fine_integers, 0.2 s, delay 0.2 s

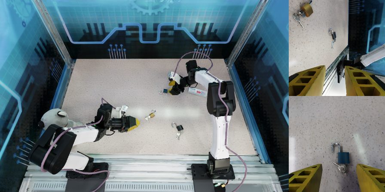R 475 -129 58, 14 69 -71, 98 -21 -1, 47. L 207 66 109, 14 -93 -34, -4 -35 94, 27. Camera -166 19 938, 55 1 -83, 1 -100 -1
47525,-12937,5778,-19684,-15821,-7956,4694,20663,6571,10934,19186,587,1634,2651

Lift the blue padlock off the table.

48283,-11647,3366,-19705,-15889,-7842,4554,20659,6570,10935,19185,586,1632,2558
